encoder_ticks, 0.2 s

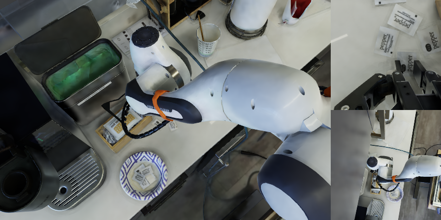R joints -4 35 7 -99 -6 135 25, 672 32 13, 1 0 -100, 32 95 0, 24. Camera 335 209 837, 30 -20 -93, -59 -80 -2
2005,2447,2131,925,1976,3581,2331,24

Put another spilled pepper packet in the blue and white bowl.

1999,2430,2134,921,1981,3563,2324,0
